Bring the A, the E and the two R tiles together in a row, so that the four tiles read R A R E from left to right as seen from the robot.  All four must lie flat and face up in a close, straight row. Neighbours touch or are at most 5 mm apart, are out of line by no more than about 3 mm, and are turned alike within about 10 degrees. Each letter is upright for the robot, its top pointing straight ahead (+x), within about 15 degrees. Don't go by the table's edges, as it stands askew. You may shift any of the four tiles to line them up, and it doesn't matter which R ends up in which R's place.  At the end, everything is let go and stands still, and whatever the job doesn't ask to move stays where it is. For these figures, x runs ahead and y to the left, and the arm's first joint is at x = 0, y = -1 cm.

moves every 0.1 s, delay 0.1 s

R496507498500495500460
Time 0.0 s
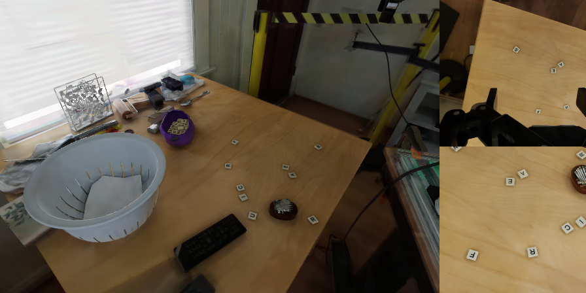C540 R589535401500600506459506409088e683467321

R493513495500490500460
R487522492500482500460
R482529490500477500460
R480533489499474501467
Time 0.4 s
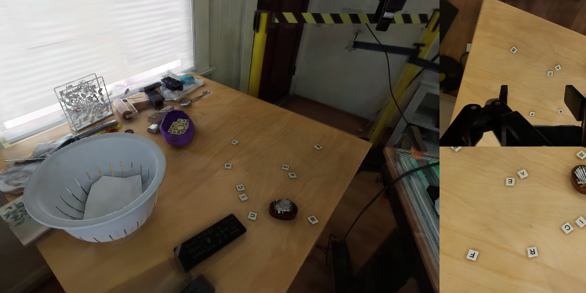C540 R587540399500600506471506404057e683467323

R480535490499472500476
R481536491500471500486
R481535492500471500495
R481535491500471500500
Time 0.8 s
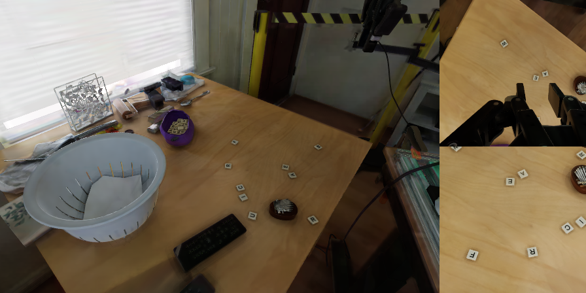C540 R582550394499600504497504400033e682466327

R481535491500472500500
R481535492500472501500
R481536492500471500500
R481536492500471500500
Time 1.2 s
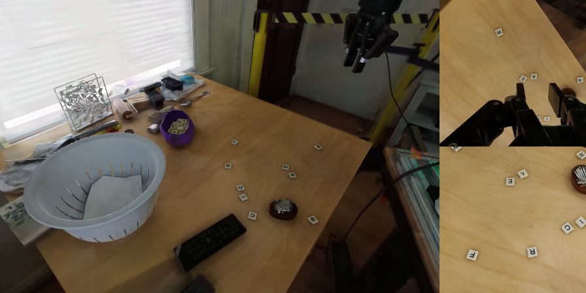C540 R577560391498600503524503403033e680464333

R481536492500471500500
R481536492500471500500
R481537493500471500500
R481537493500472500500
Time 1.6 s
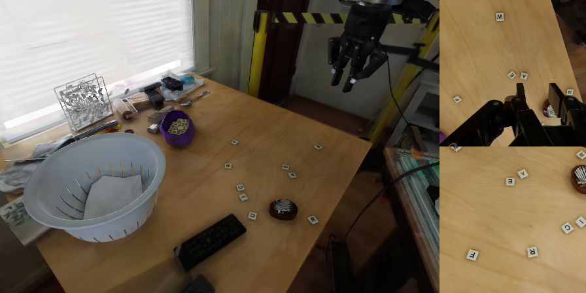C540 R572571387498600502550503414033e674462338

R481537493500472500500
R482538494501472499500
R482538494501471499500
R483538494501471499500
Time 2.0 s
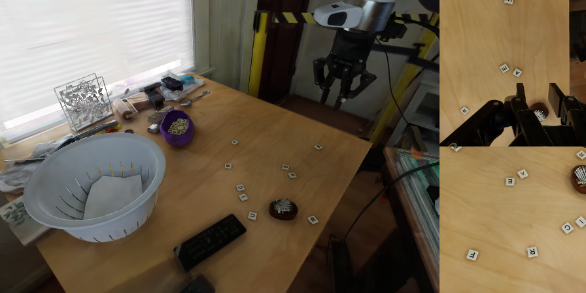C540 R567581384498600500571502430033e666460344

R483539494501471499500
R483539495501471500500
R483540495501472500500
R484540495500472500500
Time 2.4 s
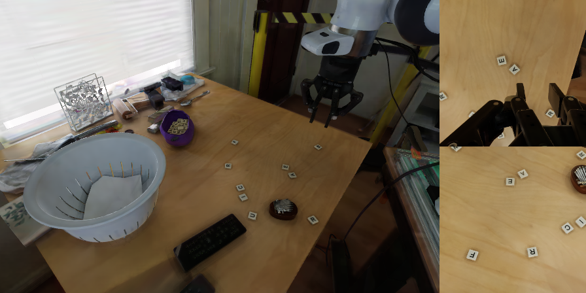C540 R563592381498600501588502453033e654458347

R484540494500472499500
R484541495500472499500
R484541496501472499500
R485542499501472499500
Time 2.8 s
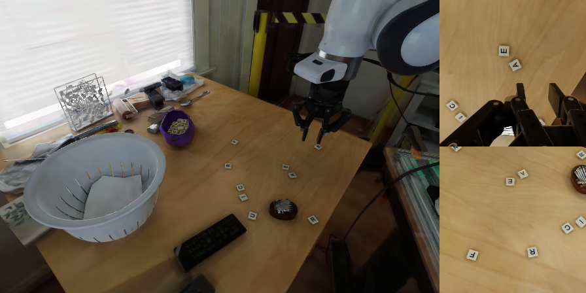C540 R560603378499600499598501479033e640458348

R485542501502472499500
R486541504502473499500
R487538506503475499500
R489531506503480499500
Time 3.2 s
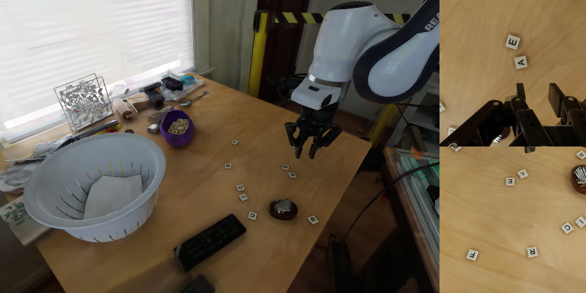C540 R558615376499600498600501505033e624460344

R490527506503485499500
R491522506502489500500
R493519507501492501500
R494516507501494501500
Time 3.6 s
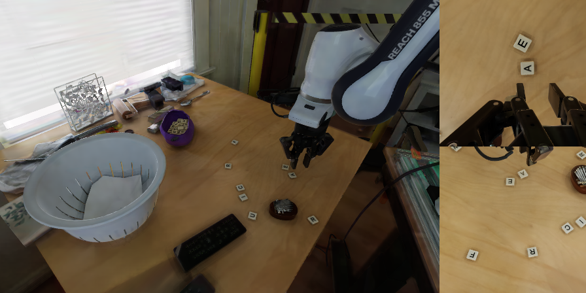C540 R556622375501600500598499518033e613464341

R494510507501496501500
R494509506
R494508505
R494508504
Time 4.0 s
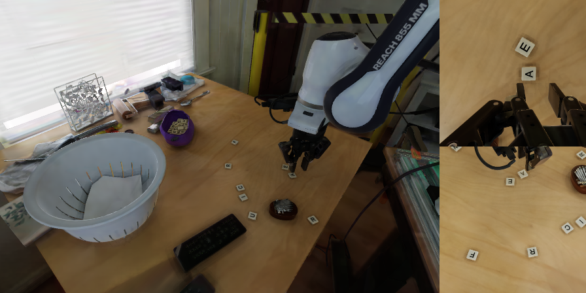C540 R556625376501600500598499520033e609466341

R495509504
R495509505
R495507505
R494505505
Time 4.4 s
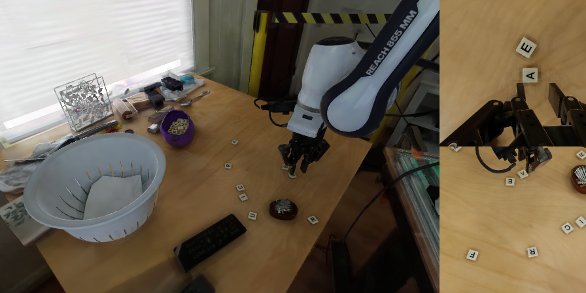C540 R556627376501600500598499520033e607467342

R494503505
R494501504
R494500504
R495500504
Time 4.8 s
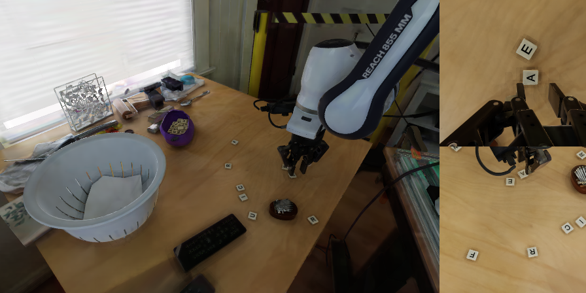C540 R556628376501600500598499520033e606467342

R496501504
R497501503
R499501501
hold
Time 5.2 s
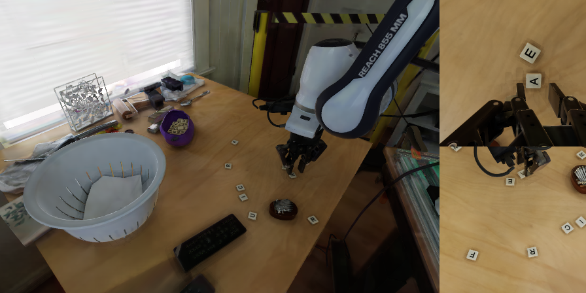C540 R555628377500600500598500521033e605468342

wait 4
R500501501
R501503502
R501506502
R501508502
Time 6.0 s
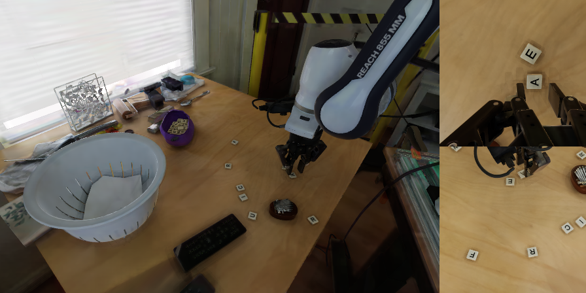C540 R555628377500600500598500521033e604468342

R500508501
R500509501
R499510501
R499509501
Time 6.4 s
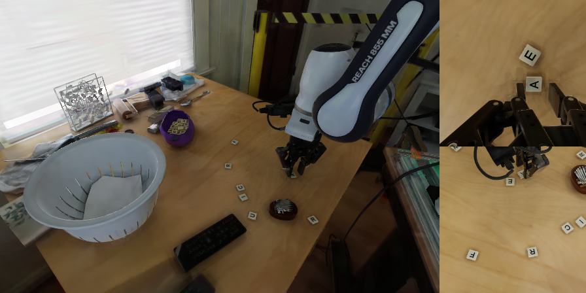C540 R555630377500600500598500521033e602469343

R499508501
R499506502e496504509
R499505501e497503509
R499505502
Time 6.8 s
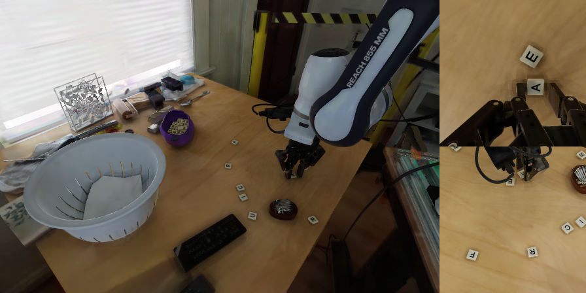C540 R555633377500600500598500521033e601470344

R500504502
R500500500
hold
R500499500
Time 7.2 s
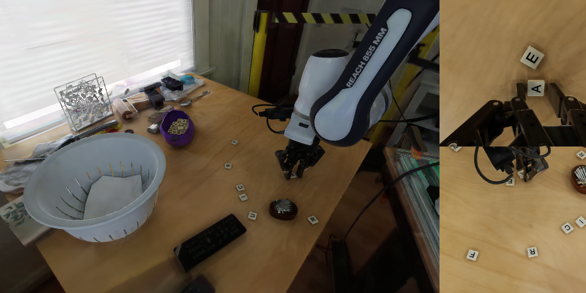C540 R555633377499600500598501521033e601471345

hold
hold
hold
R501498500
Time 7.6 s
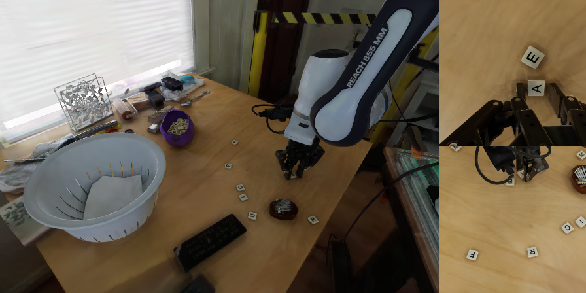C540 R555633377499600500598501522033e601471345

R501498500500501500467
R501498501500501500467
R501498501500501500469
R501499500500500500479
